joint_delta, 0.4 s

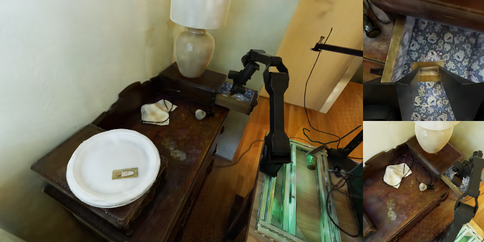R joints -63 137 123 -72 -21 -77, 273 -401 76, 35 9 -93, 26 -96 0, 32. Camera 162 551 610, 31 -69 -65, -89 -45 6

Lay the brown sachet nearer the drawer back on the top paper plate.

R500485499496496501499
